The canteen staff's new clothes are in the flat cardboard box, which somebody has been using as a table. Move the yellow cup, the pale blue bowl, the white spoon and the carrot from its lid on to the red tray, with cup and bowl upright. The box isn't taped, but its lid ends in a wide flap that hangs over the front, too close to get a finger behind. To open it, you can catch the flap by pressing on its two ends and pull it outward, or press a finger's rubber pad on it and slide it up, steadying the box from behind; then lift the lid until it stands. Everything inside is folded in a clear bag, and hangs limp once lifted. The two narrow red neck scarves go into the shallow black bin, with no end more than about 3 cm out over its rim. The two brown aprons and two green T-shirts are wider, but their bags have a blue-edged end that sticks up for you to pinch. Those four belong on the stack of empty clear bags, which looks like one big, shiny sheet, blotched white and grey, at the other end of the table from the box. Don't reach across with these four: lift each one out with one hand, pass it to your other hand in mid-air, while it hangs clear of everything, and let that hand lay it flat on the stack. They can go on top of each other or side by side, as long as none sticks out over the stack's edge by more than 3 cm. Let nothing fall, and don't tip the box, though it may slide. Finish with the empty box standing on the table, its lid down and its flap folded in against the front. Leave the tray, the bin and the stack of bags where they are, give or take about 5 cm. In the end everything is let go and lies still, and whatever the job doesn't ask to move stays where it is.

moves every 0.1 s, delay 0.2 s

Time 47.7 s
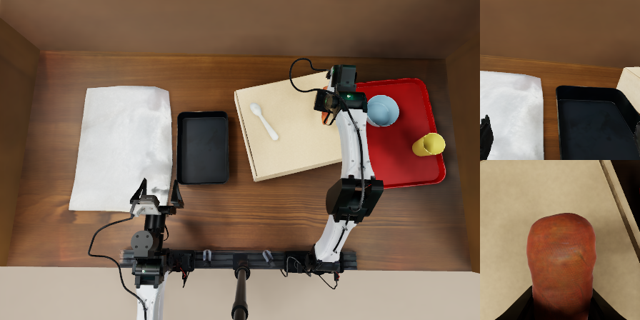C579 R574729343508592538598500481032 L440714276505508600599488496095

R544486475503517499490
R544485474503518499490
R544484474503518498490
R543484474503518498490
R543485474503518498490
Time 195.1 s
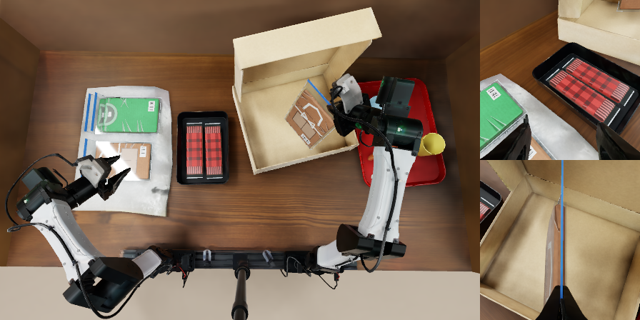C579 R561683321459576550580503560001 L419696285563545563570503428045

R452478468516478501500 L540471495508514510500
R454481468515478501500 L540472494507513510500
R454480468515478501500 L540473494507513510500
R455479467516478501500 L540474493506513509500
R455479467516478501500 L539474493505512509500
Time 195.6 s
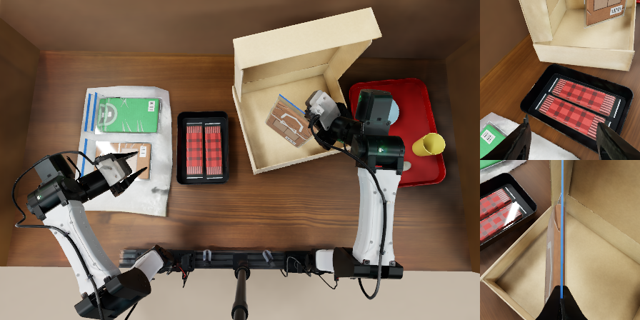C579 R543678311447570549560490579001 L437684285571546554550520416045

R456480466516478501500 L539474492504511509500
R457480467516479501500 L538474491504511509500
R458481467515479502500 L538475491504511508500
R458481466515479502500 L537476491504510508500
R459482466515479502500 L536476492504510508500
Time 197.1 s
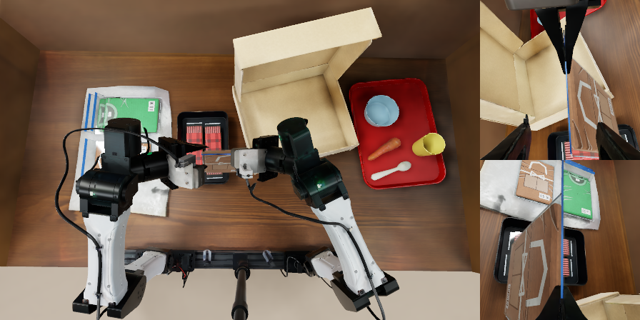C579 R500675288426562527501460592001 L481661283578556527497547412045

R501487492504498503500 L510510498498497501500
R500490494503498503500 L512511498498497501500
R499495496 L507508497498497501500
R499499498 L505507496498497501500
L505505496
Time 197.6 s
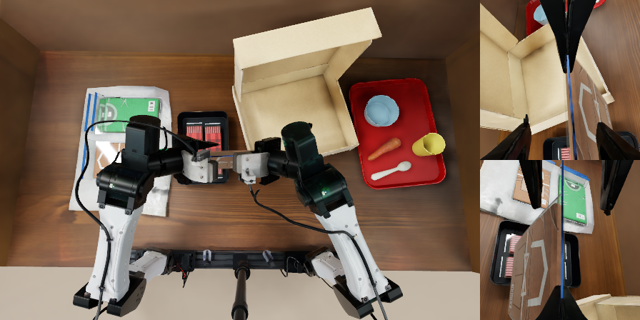C579 R500672287425559530501456590001 L486666286577558526497545411045

L506506496
L506506496
L506506497
L506506496
L503504496
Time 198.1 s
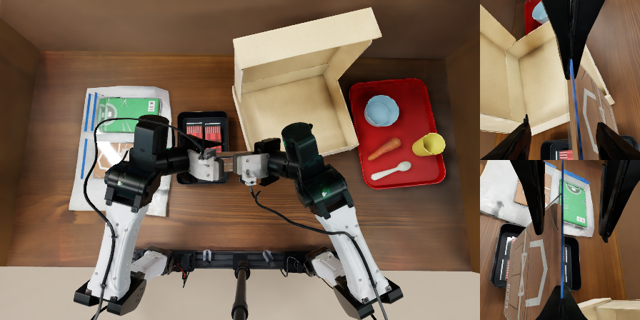C579 R500672286424558529500456590001 L489669287577558526497544410045

L501503495
L500501495
L500501494
L500501494
L500501494
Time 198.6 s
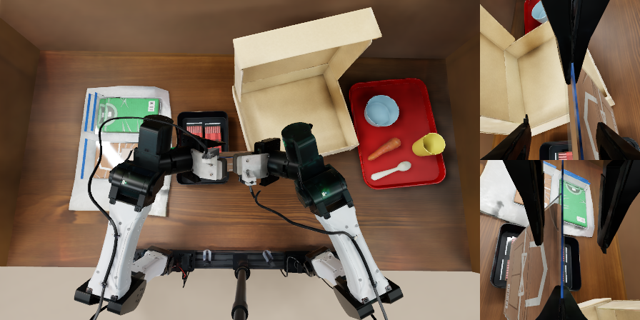C579 R500672286424558529500456590001 L490670287577559526498543410045

L500499495
L500499497
hold
hold
hold
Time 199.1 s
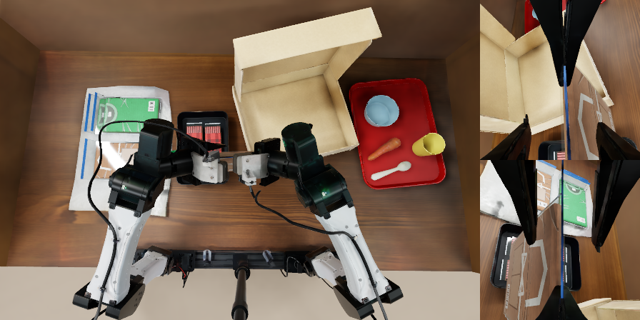C579 R500672286424558529500456590001 L490670286576559527499544410045

hold
hold
L500500500500500500460
L500500500500500500460
L500500500500500500478
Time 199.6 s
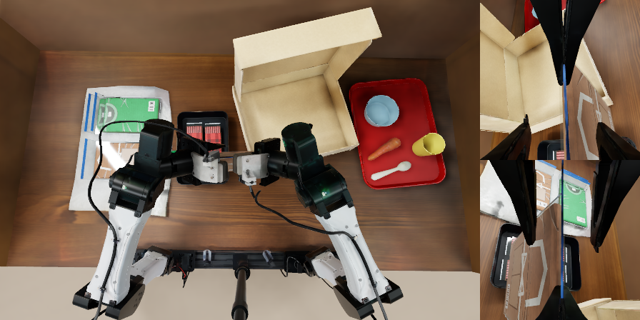C579 R500672286424558529500456590001 L490670286576559528499543410033

hold
hold
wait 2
R500500499500500499536
R500500499500500499536
R500500500500500499520
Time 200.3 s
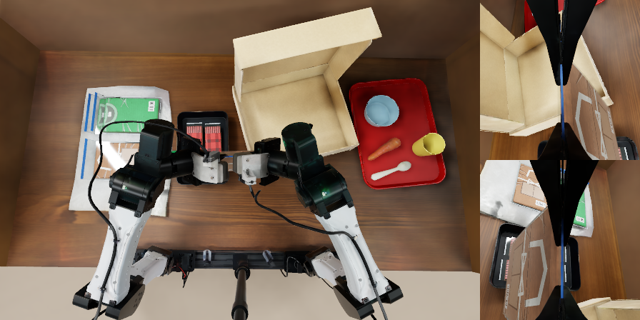C579 R500671286424558529500455590008 L490670286576559528499543410001

R501501502
R501501502
R500500502
R511492499 L487498499
R522483496 L473498499
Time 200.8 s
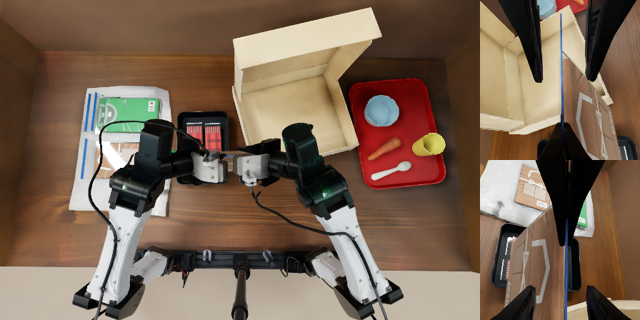C579 R500671285424558529500455590035 L490671286575559528499543410001

R529475503502505504500 L462498499501498498499
R531471512504508508500 L461494501504495496499
R528475521503512512500 L465493499503491493499
R525478527502515515500 L468494496501486492499
R522484530499518517500 L470494498499483491499
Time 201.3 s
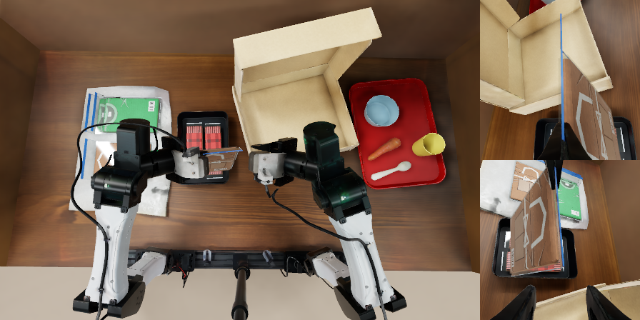C579 R508667286425558532505456590035 L479672288573560531506541409001

R523494530494519517500 L470495499497481490499
R523498532491520517500 L469497500496479489499
R524499533490521518500 L469498501495478489499
R525498533491521519500 L469498501495478489499
R526498534491522519500 L468498501495478489499
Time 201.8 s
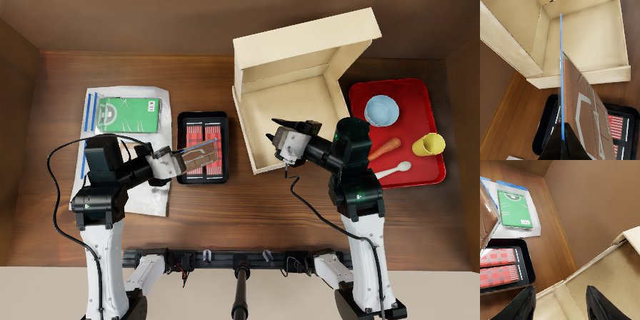C579 R519656301425536556536451580035 L463672289567554551534539414001

R528499535491523519500 L467501502495477489499
R529500537491524519500 L467502502495477490499
R531502539491525519500 L467504502494476490499
R532503542491525519500 L466506502494475491499
R533507546490525519500 L466509503494475491499
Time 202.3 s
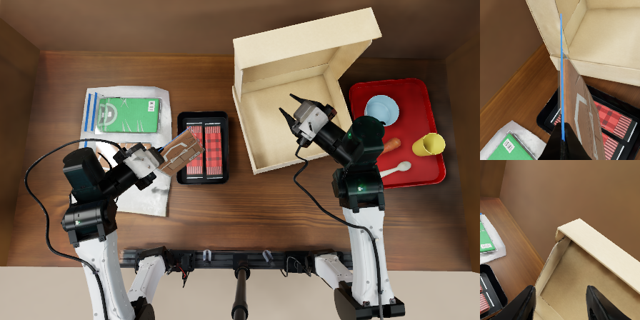C579 R527649313433518573563461567035 L450673290555550567562529427001

R534511549490525520500 L466512502495475491499
R534510550491526520500 L467515502495474491499
R534506549492526520500 L468517501494474491499
R531503550493524518500 L469519501494473492499
R528497550496522517500 L468521502495473492499
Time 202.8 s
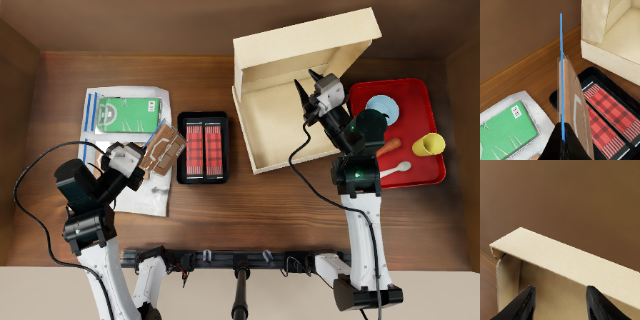C579 R537647327451507587585479549035 L439678292538549578584517448001

R521495550498519514500 L468524501495472492499
R515497550499516512500 L467525500494471492499
R508501550499512509500 L467525500494471492499
R502505549499509506500 L466523500495471492499
R495506548499506504500 L474515499497478495499
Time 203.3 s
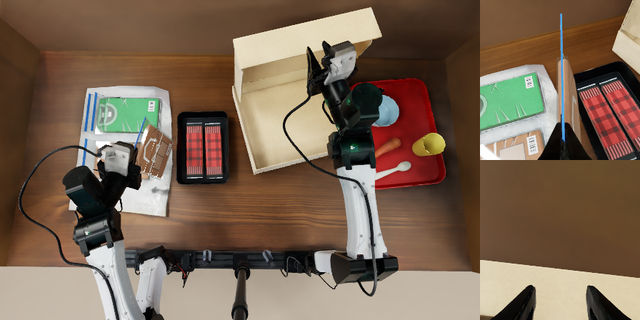C579 R544645345470504595595494530035 L429688293519553583597505475001

R492507547498505503500 L482506498499486498499
R492508544498504503500 L488498499501491500499
R493509539498504503500 L491495499501494501499
R495509533499503502500 L492496499501496502499
R498508523499503502500 L493497499501497502499
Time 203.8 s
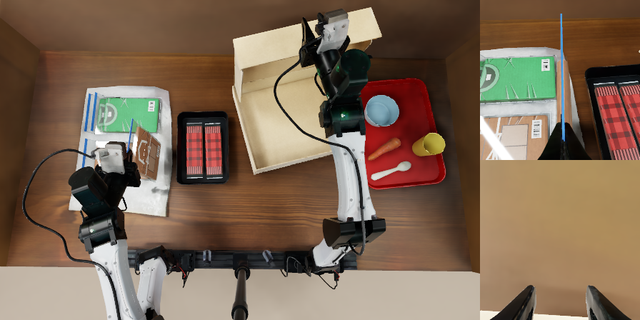C579 R542645363473503596596496527035 L424693293506556583600498494001

R498508520499503502500 L494497500501498502499
R498508519498503502500 L496497500
R497510520498503502500 L497498500
R497513519498503502500 L498498500
R498514518498503502500 L499498500
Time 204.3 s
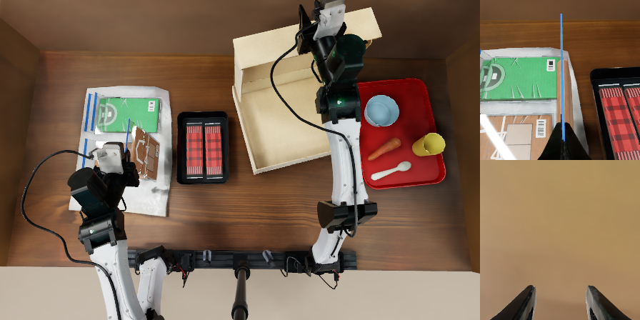C579 R540644370474502596596496526035 L422693293503555583600499497001

R498513517498503502500
R498512517498503502500 L501498501
R498512517498503502500
R499513514497503502500
R499514512497503502500
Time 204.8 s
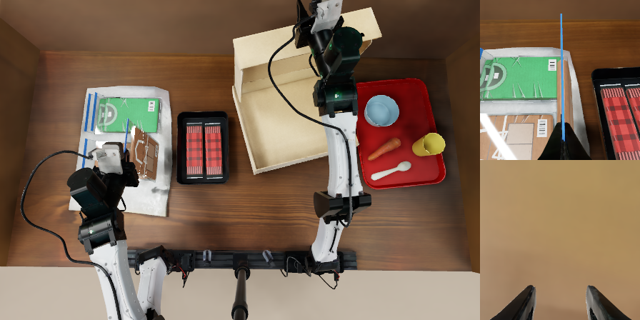C579 R539645374474502596596496526035 L422693293503555583600499497001

R500513510498503502500
R500512509498503502500
R500513509498502502500
R500512509498502502500
R500511508498502502500
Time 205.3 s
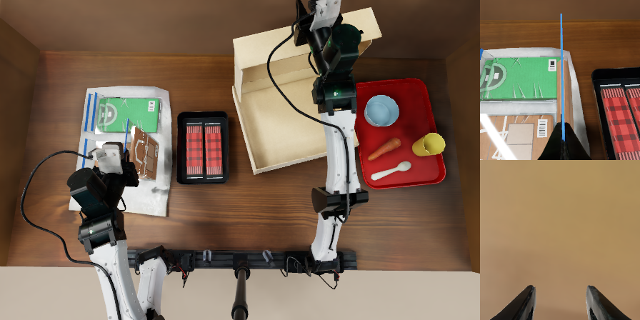C579 R539645375474502597597496526035 L422693293503555583600499497001

R500507505
R500502501
R501497499
hold
hold
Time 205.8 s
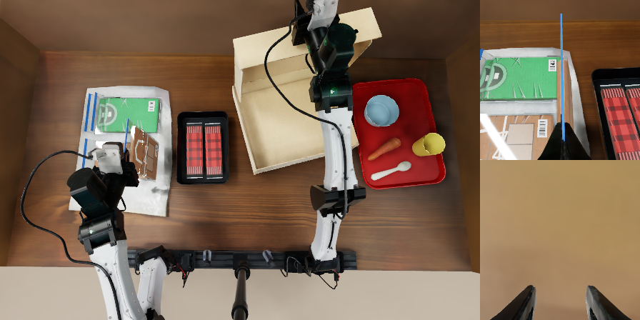C579 R539649377476504597597499524035 L422693293503555583600499497001

hold
R500506500498500499500 L489508500500500498499
R500512501495500499500 L479516500500500496499
R500519501493500498500 L474527499499501493499
R500520502493500498500 L478539499497503491499
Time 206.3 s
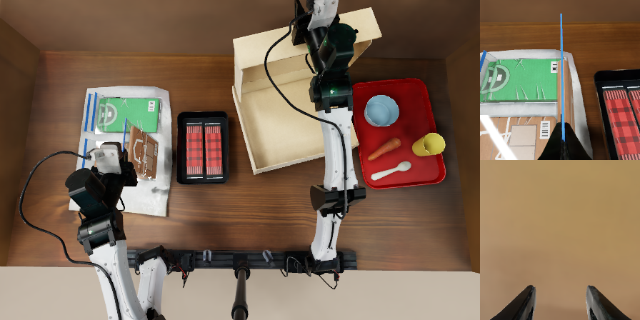C579 R539649377476505597597499524035 L419692293501554584600500499001

R499521503493500498500 L482545498496505489499
R499525504493500498500 L483544498497506489499
R501525498492500498500 L484543498498507488499
R502530493490500497500 L486549497496507487499
R505533484488500497500 L488551497496507486499
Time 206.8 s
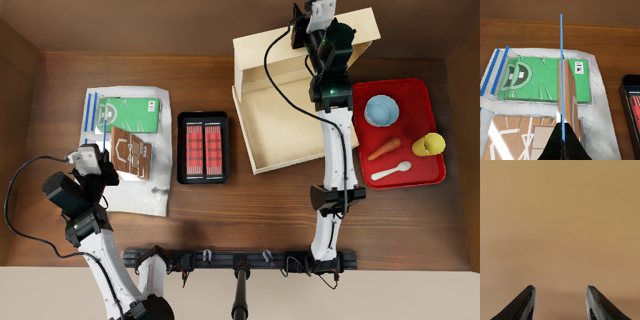C579 R539653377476511597597500524035 L404699294499551586600496503001

R506534479488499497500 L488550496496506486499
R508536475487499496500 L488549495497506487499
R508536472486498496500 L489549495497505487499
R509536469486498496500 L490549494498505487499
R509537465484498496500 L490549494498505486499
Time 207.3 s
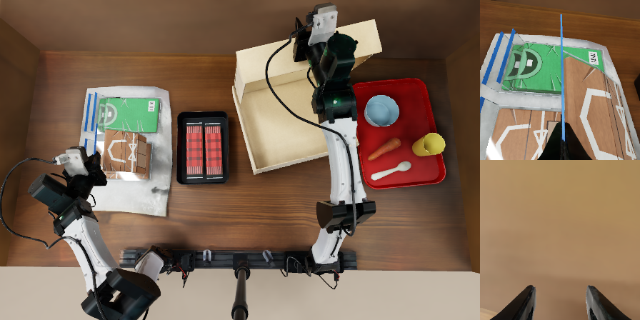C579 R541657368478520596597500522035 L392711295505552585599487501001

R510539463483498496500 L491549494498505486499
R511539462483498496500 L491547495498504486499
R512540462484497496500 L489541497500504488499
R512541462484497496500 L486535499502504489499
R512542462485497495500 L484531500503504490499
